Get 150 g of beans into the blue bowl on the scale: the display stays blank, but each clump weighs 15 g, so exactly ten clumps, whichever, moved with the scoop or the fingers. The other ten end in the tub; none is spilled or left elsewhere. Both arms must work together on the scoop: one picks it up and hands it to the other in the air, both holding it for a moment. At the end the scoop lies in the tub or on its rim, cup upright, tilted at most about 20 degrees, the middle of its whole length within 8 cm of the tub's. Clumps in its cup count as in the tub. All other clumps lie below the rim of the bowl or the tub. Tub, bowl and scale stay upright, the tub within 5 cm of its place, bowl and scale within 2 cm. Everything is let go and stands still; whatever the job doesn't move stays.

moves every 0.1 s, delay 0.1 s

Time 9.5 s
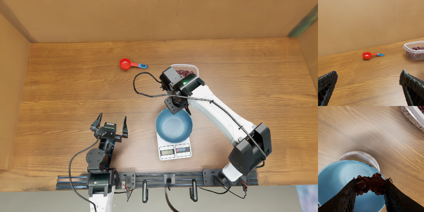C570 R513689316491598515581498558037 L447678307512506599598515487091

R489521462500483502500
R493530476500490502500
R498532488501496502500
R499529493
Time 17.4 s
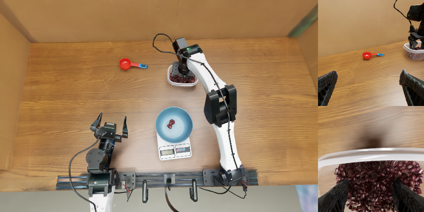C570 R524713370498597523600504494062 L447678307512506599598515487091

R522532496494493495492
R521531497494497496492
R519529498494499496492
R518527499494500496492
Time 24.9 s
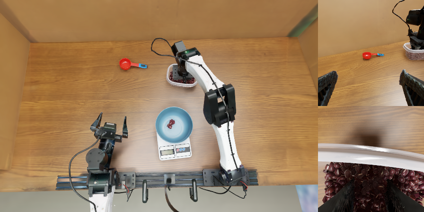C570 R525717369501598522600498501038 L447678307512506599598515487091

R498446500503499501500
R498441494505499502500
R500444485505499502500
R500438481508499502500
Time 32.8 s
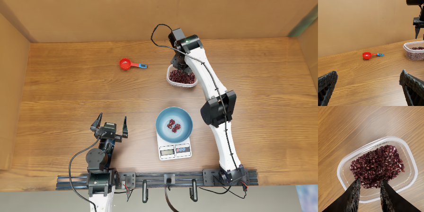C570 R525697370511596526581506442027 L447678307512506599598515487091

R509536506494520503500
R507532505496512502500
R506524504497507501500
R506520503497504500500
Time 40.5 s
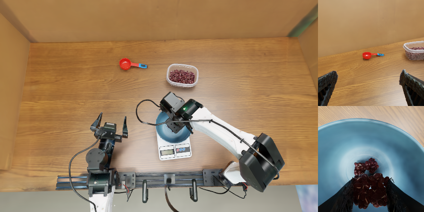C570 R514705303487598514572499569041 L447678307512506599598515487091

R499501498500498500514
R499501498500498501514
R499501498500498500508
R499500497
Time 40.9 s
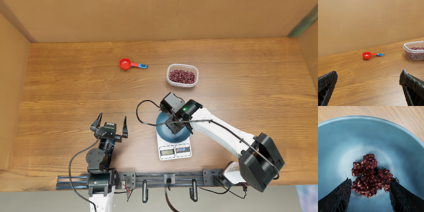C570 R514705303487598514572499569053 L447678307512506599598515487091

R499500498
R499500498
R499485498
R499470498
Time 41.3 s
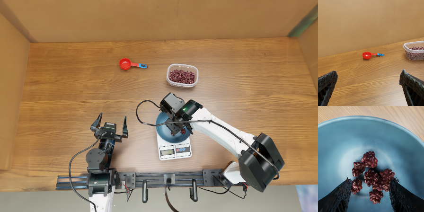C570 R514705302487598514572499569053 L447678307512506599598515487091

R497451508501501502500 L500502514496497496500
R493437520504502505500 L500505527492493492500
R497448535506511505495 L498517545482488485500
R502466545506518504495 L494515555480482481500
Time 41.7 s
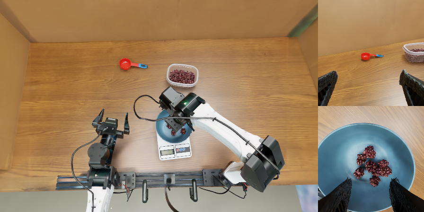C570 R514692303489599513573499569053 L449680313512511599598511487091

R508486552503524502495 L491506563481478478500
R511495555501527500495 L491503564483476477500
R514497559502528500495 L491499564485475476500
R515496562504529500495 L493499565486476476500
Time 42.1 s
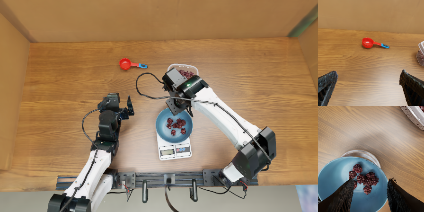C570 R515688319490598517586500551046 L449688332499538593600492504091

R516497559504529500495 L495500565486476476500
R516498556504529500495 L497501565486477476500
R515500550504529499495 L497501566487477476500
R515500547504530499495 L499500567488477476500
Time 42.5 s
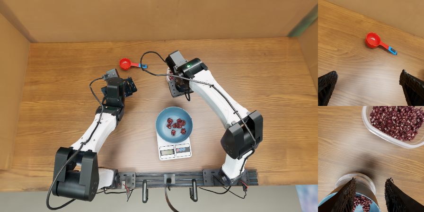C570 R518689337495598521597500525039 L449692352490560580593476529091

R516501545504530499495 L497502567487476476500
R517501545504531500495 L497503568487476476500
R518502546504531499495 L498507564487477475500
R519504546504531499495 L500512558487477475500
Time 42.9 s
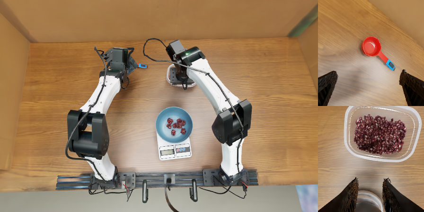C570 R520690351502597523600499497032 L449695373487578562578469555091

R518504543504529499495 L501520546488479476500
R518504539504527499500 L502526538490481478500
R515502532506522500500 L502527523492485482500
R514501526507518500500 L501526514493487485500
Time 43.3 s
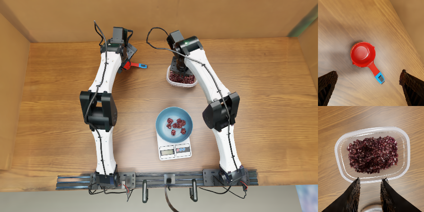C570 R523693363508597523596499471027 L450702386494589546558466574091

R513498515505512500500 L500516507496491490500
R511496511504508499500 L499508506499494494500
R510497508503505499500 L499504503500496496500
R509497507503504498500 L498504502499497497500
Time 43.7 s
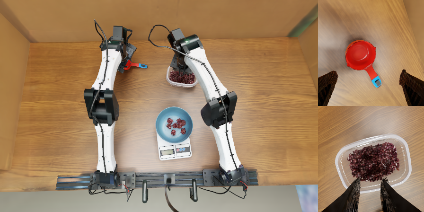C570 R524694366510596525593501462027 L451706388498591542550465579091

R509498506502503498500 L497504501499498498500
R509498506502503498500 L497504502
R509498506502503498500 L497506501
R509498506502503498500 L497506501
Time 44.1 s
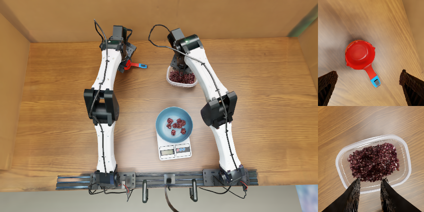C570 R524693367510596526592501461027 L451706388498591542549465580091

R509498506502502498500 L496506501
R509498506502502498500 L496506501
R509498506502502498500 L497506501
R509498506502502498500 L497506501
R509498506502502498500 L497506501
R509498506502502499500 L497506501
R507499506 L496506501
R505499504 L496506501
R503499503 L497504501
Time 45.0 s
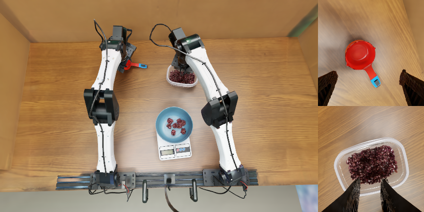C570 R525693367511596527592501460027 L450707388498591541548465580091

R502499502 L498502501
R502499502 L499502501
R502499502 L499502501
R503499502 L499502501
R503499502 L499502501
R502499502 L499502501
R503499502 L499502501
R503499502 L499503500
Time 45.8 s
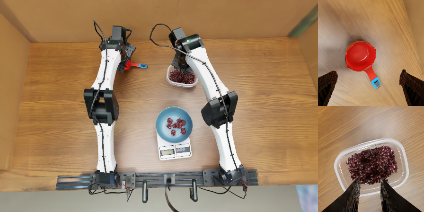C570 R525693368511596527592501460027 L450707389498591542548464580091

R503499502 L499503500
R502499502 L499503500
R500504503501508500500 L495510502496499497500
R497510505503514500500 L491516505494499495500
R493519505504524502508 L488526508495499494500
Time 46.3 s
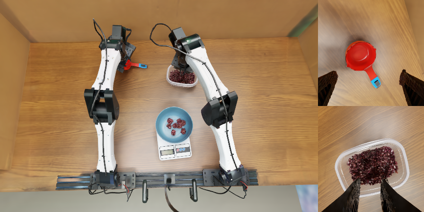C570 R525693368512596527590501457027 L450707389499592539548466581091

R490525505505530503508 L488531508496499494500
R488532500502532503509 L494530504496500496500
R487538498500531503505 L499526502496501498500
R490540499499522501500 L502522500497501499500
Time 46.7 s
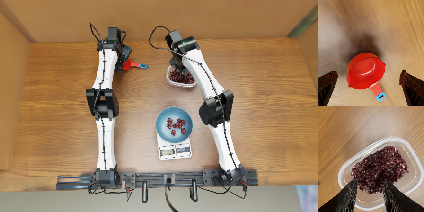C570 R524700371516595528575506434037 L446717391503594535544468584091

R492534500499514500500 L502520500
R494525501499507499500 L502516500
R495523499497503498500 L502517495
R494518499497499497500 L502509496
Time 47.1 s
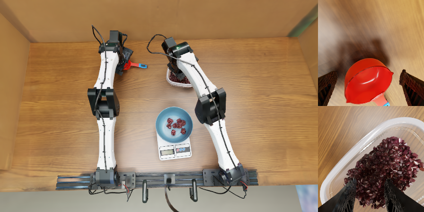C570 R523711371520595522564505423038 L446722392503594534544468584091

R494512498497496497500 L501509496
R494508498498494498500 L502509496
R495510497499492498500 L502509496
R495512495497491498506 L502509496
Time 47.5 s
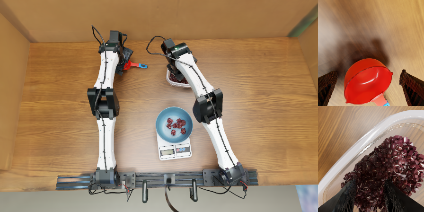C570 R523714371521595521565502424038 L446722392503594534544468584091

R496514494495490497506 L502509496
R495516494495490498505 L502509496
R494517495496490499500 L502509496
R494520494496490499500 L501509496
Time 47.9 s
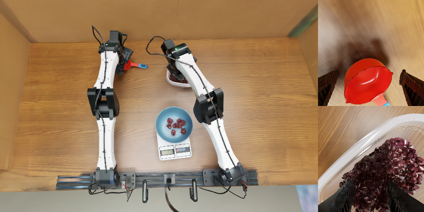C570 R523714371522595522569500428044 L446722392503594534544468584091

R495521493496490500500 L502509496
R495523492495489500505 L502509496
R495525491495489500505 L501509496
R494526491494489500500 L501509496
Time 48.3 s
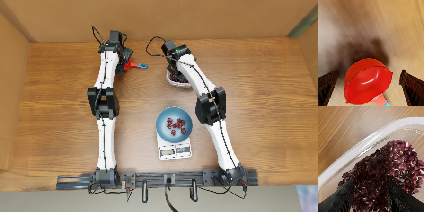C570 R523714371521595525574501433047 L446722392503594534544468584091

R494527491494490500500 L502509496
R494528490493490500500 L502509496
R494529490493489501500 L502509496
R494530490493491501495 L502509496
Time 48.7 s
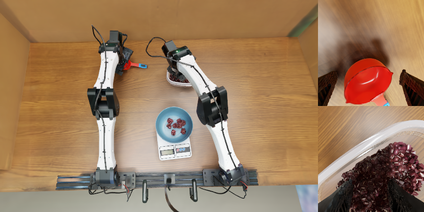C570 R524714371521594527579501438047 L446722392503594534544468584091

R494530489492493501495 L502509496
R495529489492495501492 L501509496
R495528488492496501492 L502509496
R496526488491497501492 L502509496
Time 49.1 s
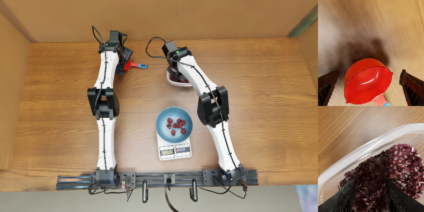C570 R523714372519594529581502441039 L446722392503594534544468584091

R497524488491497500492 L502509496
R497522488491497500492 L502509496
R496517491493497500492 L502509496
R495511493495498501492 L502509496
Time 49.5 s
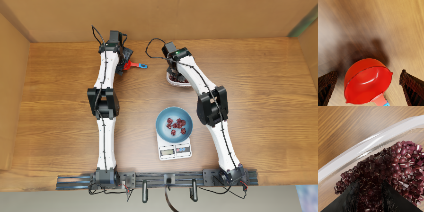C570 R523717371519595526582500442027 L446722392503594534544468584091

R495505496497498502492 L501509496
R495503497498498502492 L502509496
R495503496497498501492 L502509496
R496503496497498501492 L501509496
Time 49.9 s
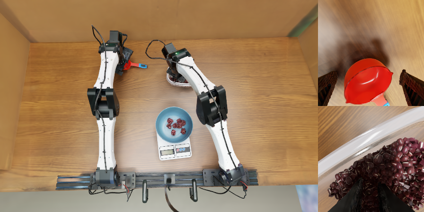C570 R523718370519595524582499442019 L446722392503594534544468584091

R495503497498498502495 L502509496
R495503497498498502495 L502509496
R496503496497498501506 L502509496
R497497497497498501500 L501511496498501500495
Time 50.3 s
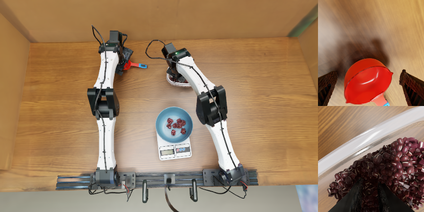C570 R523718370519595524582498443019 L446722392503594534544468584091

R498491499498498502500 L502513496498501500495
R498476501 L502514495498501499492
R498463501 L502516495497501499492
R497455500502495503500 L502517494497501499492
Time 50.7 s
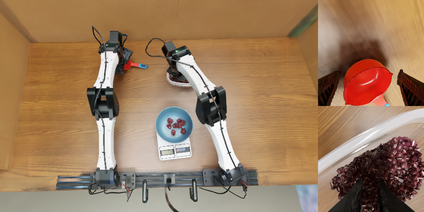C570 R523714369519596522582497443019 L446722392503593535544467584082

R497456498504492503500 L502518495497501499492
R499462490500485502500 L502518494496501500492
R500455486499480501500 L502518494496501500492
R500451484500476502500 L502517494496501500492
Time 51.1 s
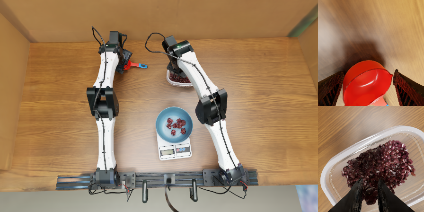C570 R522705369517596523586497450019 L446723392503593536544466583070

R500454482501474502500 L502517494496501500492
R500460482500475502500 L502517494496501500492
R500463484501477503500 L502517494496501500492
R500470487501481503500 L502510494496501500495
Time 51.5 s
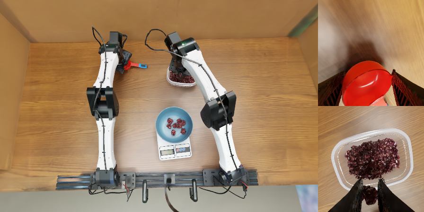C570 R523695364512596525596496471019 L446723392503593536544466583065

R500475489501485502500 L502503494496501500506
R499480493501490502500 L502490492497501500500
R499483495501494503500 L502477492
R499485495501496503500 L501459484
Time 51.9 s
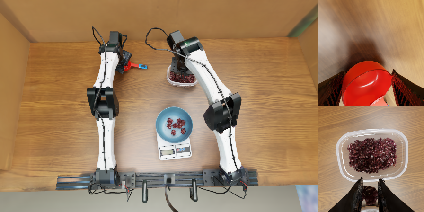C570 R523691362508596526599496483019 L446723391503594533544469584064

R500485495501497503500 L501441478
R500485495501498503500 L500429476504501500500
R500485496501498503500 L500418481507501500500
R501485496502499503500 L500424487509501500500
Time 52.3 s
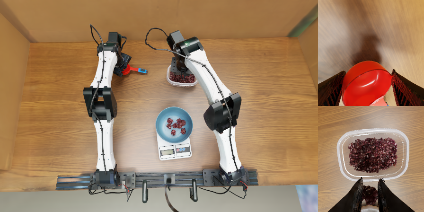C570 R523691362508596526599496485019 L446716382504596526544475586064

R501485496502499503500 L500438489508501500500
R501485496501499503500 L500457492505501500500
R500483497502499503500 L500469495504500500500
R500483497502499503500 L500472499505500500500
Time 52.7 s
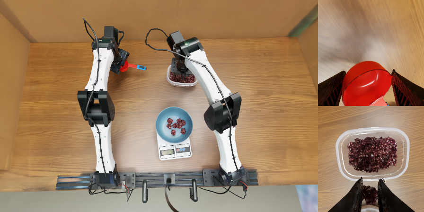C570 R523692361508596525599496485019 L446705378504596529544473585064

R500483497502499503500 L500472500505500500500
R500483497502499503500 L500471501506500500500
R500483497502499503500 L500471501506500500500
R500483497502499503500 L500471501506500500500
R500484497502499503500 L500471501506500500500
R500487498502499502500 L500471501506500500500
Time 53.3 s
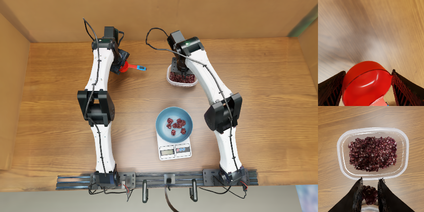C570 R523690361507596526599497486019 L446705378504596528544473586064

R500494498 L500471501506500500500
R500500499 L500471501506500500500
R500502499 L500473501505500500500
R500502499 L500479501504500500500
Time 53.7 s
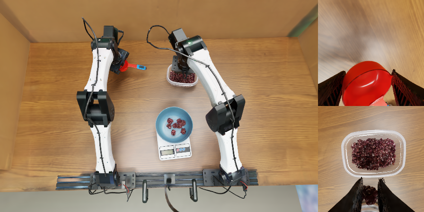C570 R523687361505596528599499486019 L446702378504595530544471585064

R500502499 L500489500
R500502499 L500495500
R500502499 L500495500
R500502499 L500495500
R500502499 L500495500
R500502499 L500495500
R500502499 L500495500
R500502499 L500495500
R500502499 L500495500
R500502499 L500495500
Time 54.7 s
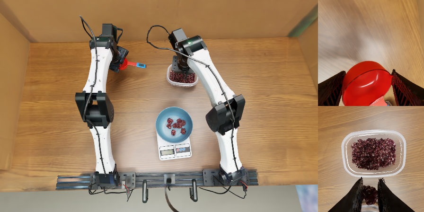C570 R523687361505596528599499486019 L446700378504595532544470584064

R500502499 L500495501
R500502499 L500495502
R500502499 L500495502
R500502499 L500495502
R500502499 L500494502
R500502499 L500494502
R498502486499494500508 L500494502
R496501473498487500500 L500494502
R492497457498478500500 L500495503
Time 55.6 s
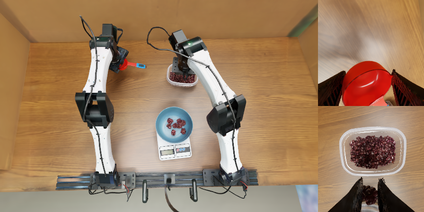C570 R523689358505596526599498488019 L446700378504595531544470585064

R488493448499472500500 L500494503
R483494441499467500500 L500494503
R481497440498464500500 L500494503
R482501439497466500500 L500494503
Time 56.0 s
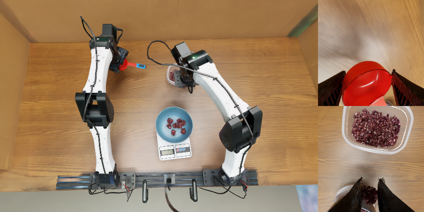C570 R523686342499597525599498513019 L446700378504595531544471585064

R483503438497467500500 L500494504
R483503436498469500500 L500494503
R484503434498470500500 L500494504
R486506434498470500500 L500494503
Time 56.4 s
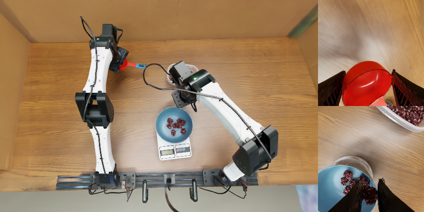C570 R520686320492598520590498544019 L446700378504595531544471585064

R486509435498470500500 L500494504
R488524449498477500500 L500494503
R490536463498484500500 L500494503
R495543479497491499500 L500494504
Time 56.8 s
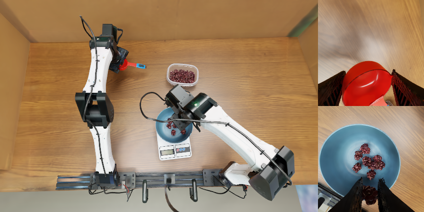C570 R517689301486598517574499567019 L446700378504595531544471585064

R497543487497495499500 L500494503
R496533493498497499500 L500494504
R497528493498497499500 L500494503
R496519494498497499500 L500494504
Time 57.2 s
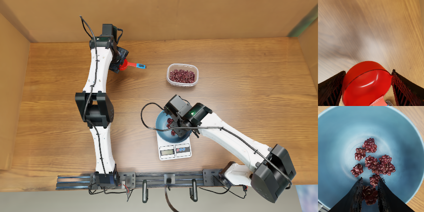C570 R517700298485598516572499570019 L446700378504595531544471585064

R497515493497498498500 L500494503
R496511495498498498514 L500494504
R496511495498498499514 L500494504
R496511495498498499508 L500494504
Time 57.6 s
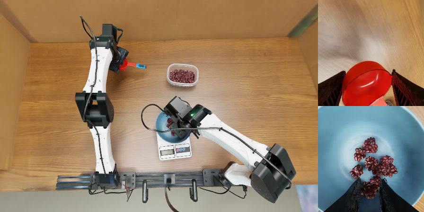C570 R517701298485598516571499570028 L446700378504595531544471585064

R497511495497498498500 L500494504
R496510495498498498500 L500494504
R496510495498498499500 L500495503
R496495495498498498500 L500498502
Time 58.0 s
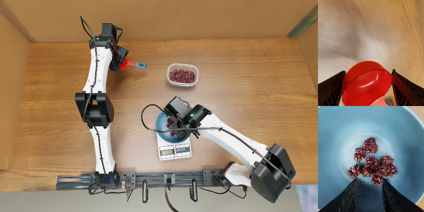C570 R517702298485598516571499570032 L446699378504595532544470584064

R496480495498498498500 L500499501
R495461506499501500500
R490448520502503503500
R493461537504511503500
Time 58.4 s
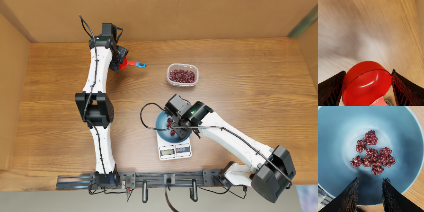C570 R519694297489599512571499570032 L446698378504595532544469584064

R497480549503518502500
R503500556500523499500
R505506559499526499500
R507506562500527499495
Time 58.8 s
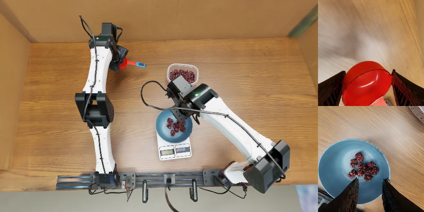C570 R518685312487597518582500557032 L446698379504594533544469584064

R508506564501528499495
R508508562501528498500
R509511559501529498500
R509512553502529498500
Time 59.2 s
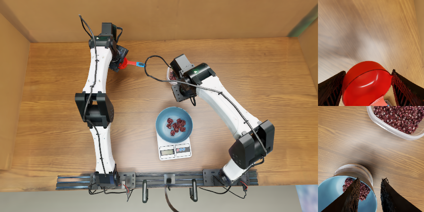C570 R520685331492597522595501533028 L446698379504594533544469584064

R509513550502529498500
R510514548501530498500
R510515549501530498500
R511517549501531498500
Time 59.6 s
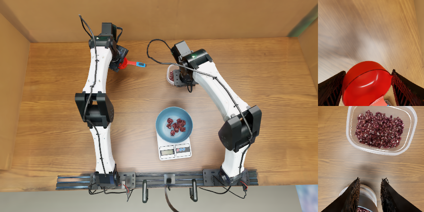C570 R522686347498597525600500506028 L446698379504594533544469584064

R511518549502531498500
R511519545502528498500
R510519542502526498500
R509517534503521498500
